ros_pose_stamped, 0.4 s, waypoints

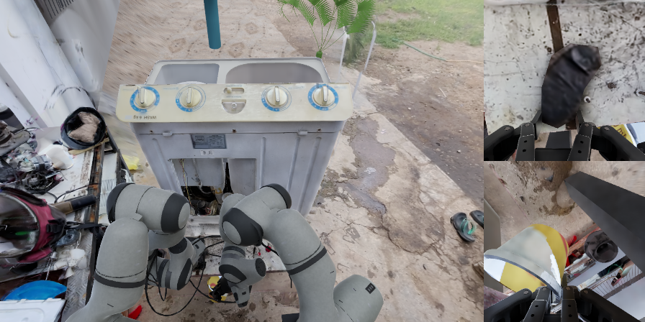R 225 94 -24, -2 61 -79, -89 35 29, 13. L 327 181 14, 10 -1 -100, -16 -99 0, 50. Camera -99 -43 1236, 67 -4 -74, -8 -100 -2
right_pose: {position: {x: 0.2250, y: 0.0938, z: -0.0239}, orientation: {x: -0.498, y: 0.804, z: 0.281, w: 0.163}}
right_gripper: {position: 0.0129}
left_pose: {position: {x: 0.3268, y: 0.1805, z: 0.0136}, orientation: {x: 0.996, y: -0.080, z: 0.049, w: 0.003}}
left_gripper: {position: 0.0503}

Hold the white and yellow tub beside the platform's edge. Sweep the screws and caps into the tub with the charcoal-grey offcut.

right_pose: {position: {x: 0.2252, y: 0.0939, z: -0.0238}, orientation: {x: -0.498, y: 0.804, z: 0.281, w: 0.163}}
right_gripper: {position: 0.0005}
left_pose: {position: {x: 0.3194, y: 0.1579, z: 0.0134}, orientation: {x: 0.996, y: -0.080, z: 0.048, w: 0.002}}
left_gripper: {position: 0.0109}
